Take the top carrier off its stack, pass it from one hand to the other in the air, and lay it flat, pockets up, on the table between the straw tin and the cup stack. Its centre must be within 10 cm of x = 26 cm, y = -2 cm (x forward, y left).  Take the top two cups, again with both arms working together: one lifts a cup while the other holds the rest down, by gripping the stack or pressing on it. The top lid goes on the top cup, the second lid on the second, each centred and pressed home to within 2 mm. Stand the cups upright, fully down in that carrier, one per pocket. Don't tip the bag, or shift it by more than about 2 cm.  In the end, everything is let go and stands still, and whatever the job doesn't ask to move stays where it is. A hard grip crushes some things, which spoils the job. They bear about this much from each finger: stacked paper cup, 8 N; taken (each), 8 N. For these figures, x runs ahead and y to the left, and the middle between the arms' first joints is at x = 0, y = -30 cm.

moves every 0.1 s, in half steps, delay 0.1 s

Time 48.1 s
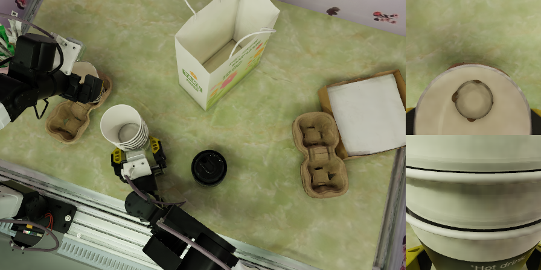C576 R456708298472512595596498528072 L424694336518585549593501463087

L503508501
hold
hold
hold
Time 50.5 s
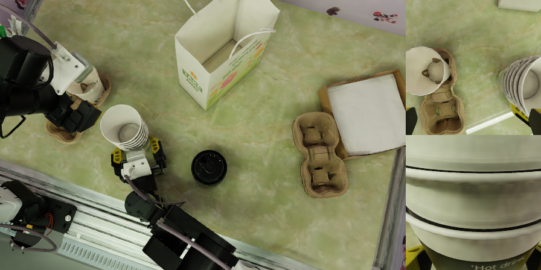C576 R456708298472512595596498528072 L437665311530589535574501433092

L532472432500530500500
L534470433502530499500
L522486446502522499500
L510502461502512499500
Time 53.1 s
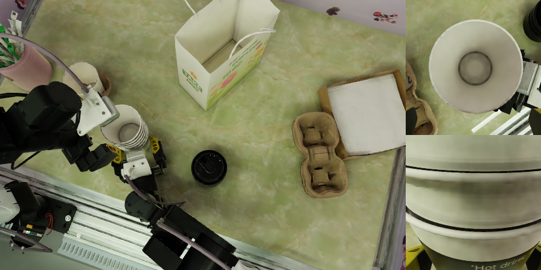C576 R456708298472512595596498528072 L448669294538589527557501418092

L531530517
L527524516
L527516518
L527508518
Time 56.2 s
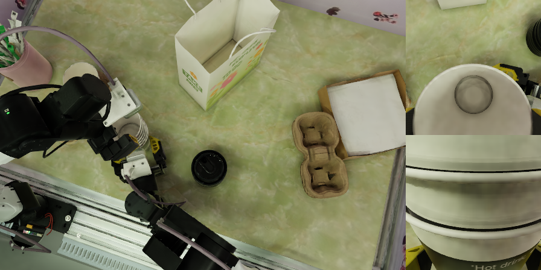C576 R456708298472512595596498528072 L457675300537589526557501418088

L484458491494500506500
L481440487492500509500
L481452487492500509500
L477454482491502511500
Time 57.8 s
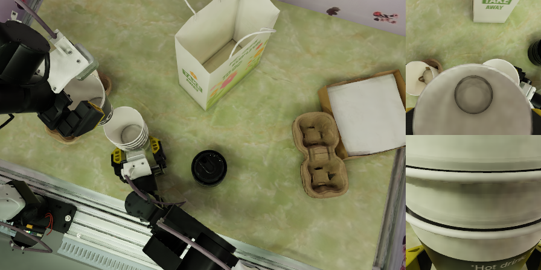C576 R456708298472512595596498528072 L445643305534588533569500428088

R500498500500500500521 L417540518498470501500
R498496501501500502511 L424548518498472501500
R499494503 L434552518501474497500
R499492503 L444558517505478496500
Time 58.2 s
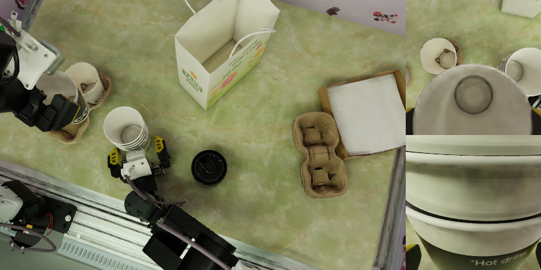C576 R456709298472514595596497528092 L430649308526589538582501443088

R498492501 L448566516503480497500
R503488490 L456570515503482497500
R509484478504502505500 L463574515505484496500
R512480468504504505500 L467578514503486497500
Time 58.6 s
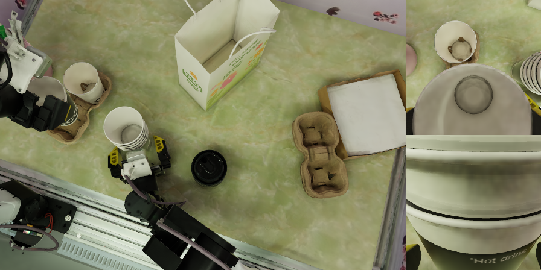C576 R457710297473514595596497528092 L420659309520589541589501455088

R512468460505504509500 L466578512504486499500
R506456456508502512500 L468572511504488499500
R507450458509502514500 L473566507504490499500
R505454466507502514500 L477554506503492497500
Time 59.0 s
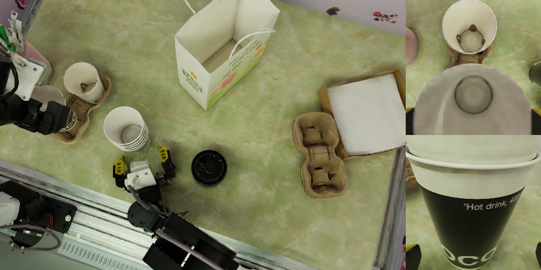C576 R459711292474517595596493528092 L415671310516590541593501462088

R503460478506504513500 L486536507505496496500
R503464478506502513500 L493522504
R502466474504502511500 L499512503
R503468472504500511500 L499510498
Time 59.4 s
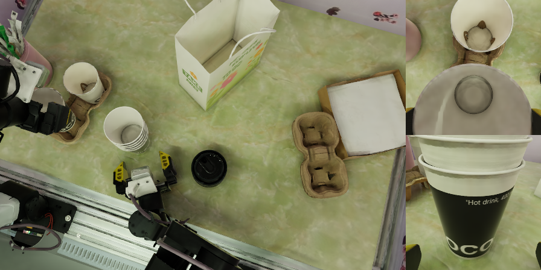C576 R460709287474515595596494527092 L412676311514589542594501467088

R500466475505500513500 L497512497
R501470478504500511500 L496512495
R502472480504500511500 L496514493
R499470479504500511500 L498510494
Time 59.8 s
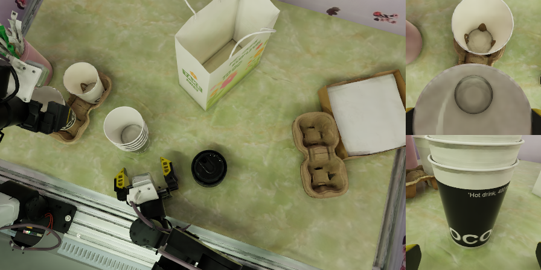C576 R461708283473515595596494528092 L412677311514589544594501467088

R497468480504500511500 L502506495
R497470486504500511500 L504502499
R497474492504502511500
R499478496503502509500
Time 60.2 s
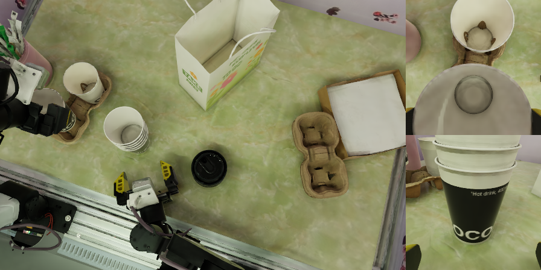C576 R461707281473515595596494528092 L412678311515589543594501466088

R499478496503502509500
R496478495503500509500
R496478495503500509500
R496480495503500509500
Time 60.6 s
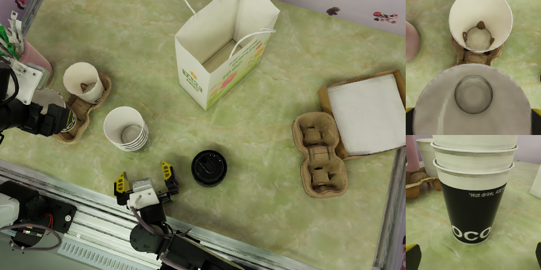C576 R462706281473514595596495528092 L412678311515589543594500466088

R497486499503500508500
R500492500
hold
hold
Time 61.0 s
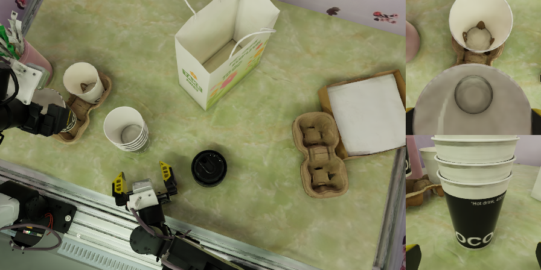C576 R461704280473512595596498528092 L412678311515589543594500466088

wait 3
L498506505500498500500
L494512513500496500500
L494522513
L498526511502496499500
L503530509
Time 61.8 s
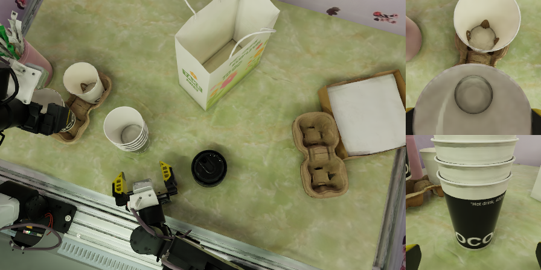C576 R461704280473512595596498528092 L411680311514589543595500468088

L503528509
L503526509
L505528509
L505530509
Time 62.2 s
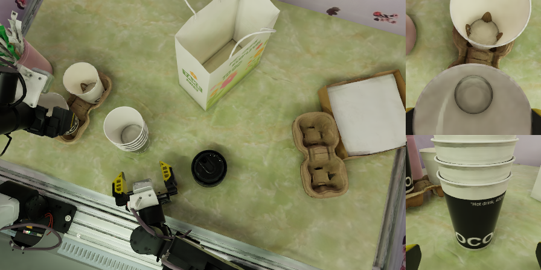C576 R461704280473512595596498528092 L411686311514590542595500468088

L505528509
L505520509
L505514509
L504512507
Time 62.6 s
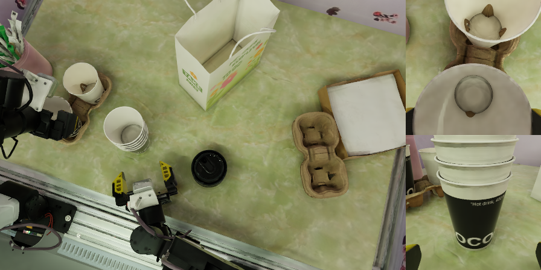C576 R461704280473512595596498528092 L411692311514590542595500468088

L504512505503500501500
L503512503
L503512503
L501514502
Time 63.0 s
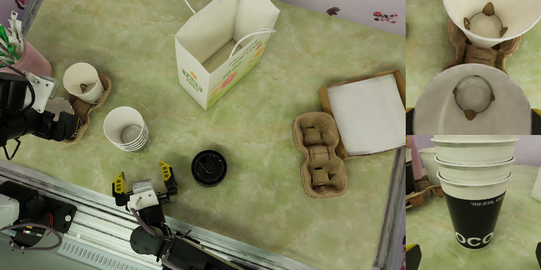C576 R461704280473512595596498528092 L411694311514589543595500468088

L501510502
L501502504
hold
hold
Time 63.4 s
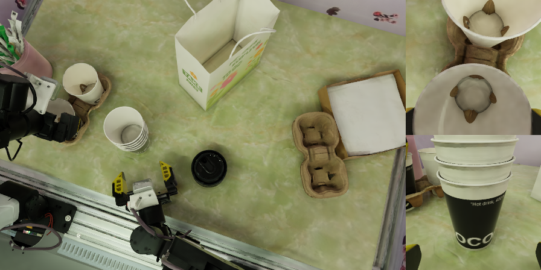C576 R461704280473512595596498528092 L411696311514589543595500468088

hold
hold
L501500502500500500505
L500500500498500501505
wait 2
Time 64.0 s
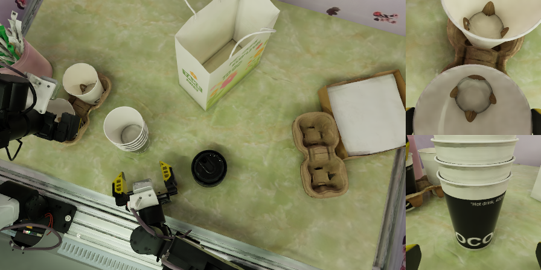C576 R461704280473512595596498528092 L411696312514589543595500468092

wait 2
R516496490488500489500 L499486490494500502500
R533492480478500478500 L496470482491500503500
R555458471471504476500 L500438477487502505500
R571442465467506477500 L506410475484506508500
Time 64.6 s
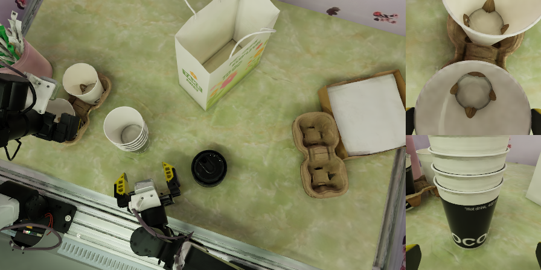C576 R463701279473515595596497528092 L410695311514590541595500468092

R595452463469512477500 L524404466475516513500
R615470465471516476500 L538412455466526518500
R616508475474520473500 L542434450462528519500
R615528484478524474500 L538448449467524520500
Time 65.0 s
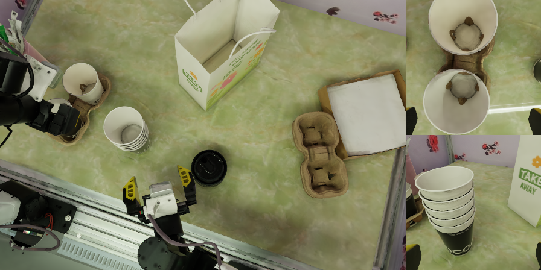C576 R476679274475522594597504525092 L418677311515593533591500458092

R613538491481526475500 L531456449470520519500
R611540492484526478500 L541462452476522517500
R609530490487526481500 L550468455481524513500
R607524491490526484500 L558474459485524511500
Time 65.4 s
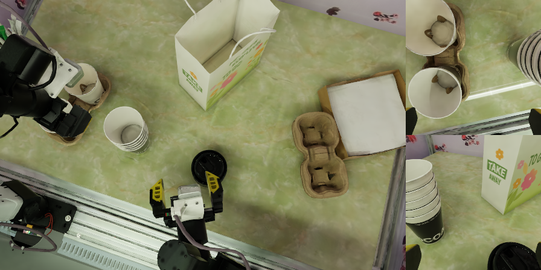C576 R489679272483528594599501517092 L427670307514597522584500446092

R580524494490520484500 L535482467489516510500
R578524494490518484500 L538488470494516508500
R580524494490518484500 L547492469496518506500
R590522492489520487500 L564492465498524505500
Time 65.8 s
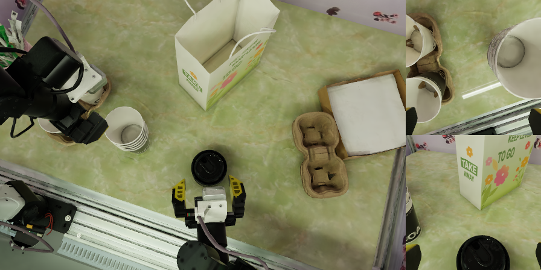C576 R503679271493530595600500507092 L439667303515598516576499435092

R569520491489514487500 L551492476499518504500
R564520491487510487500 L551494476499518504500
R566524490485510488500 L557492474499522504500
R577524491485512488500 L572492469501528504500
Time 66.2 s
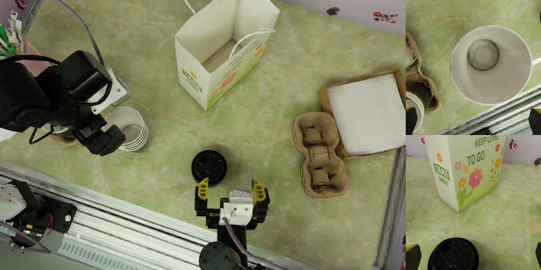C576 R515678270503530595600502497092 L449667298516598513567499425092

R554524492485506486500 L549494477499520504500
R554520492487504487500 L547496478499520504500
R559518495488506489500 L555494477501522504500
R574512494489510493500 L572494469501530504500
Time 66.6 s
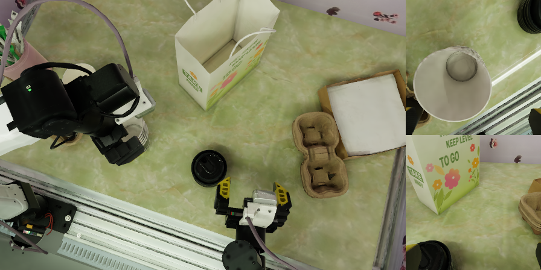C576 R527677269511530595599503488092 L460667294517598511557499418092

R547514495489504493500 L552498474500524506500
R542516494487502492500 L547500478500522506500
R547512495487502494500 L552500478499524504500
R572504494490512495500 L566500471501528504500
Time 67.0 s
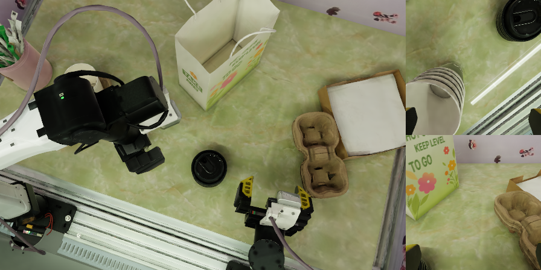C576 R539677269521531593597503478092 L471667290519598510547499412092

R552502497492504496500 L552504472500526506500
R542500498493498498500 L547520476500524506500
R546496499493498498500 L547530478498522507500
R561492498496504499500 L559538476500522506500
